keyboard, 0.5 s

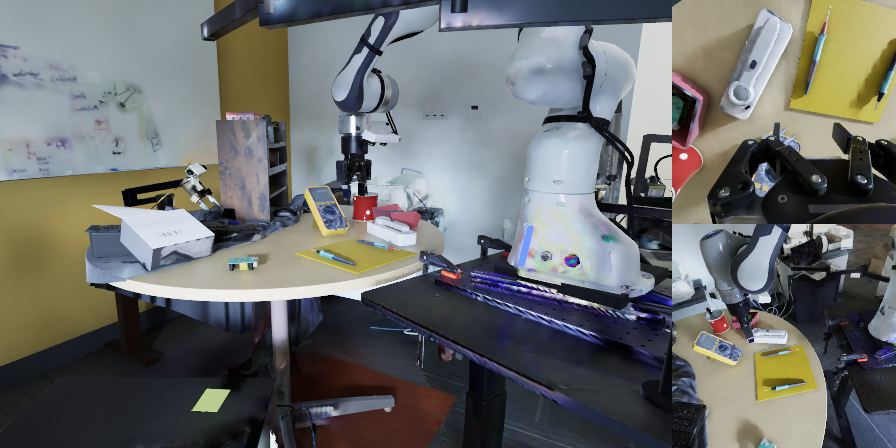R 51 173 1178, 0 100 -4, -59 -3 -81, 71. Camera 304, 0 21 98, 100 1 0

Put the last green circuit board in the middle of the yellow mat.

> a49 f6 s53 q7 x1
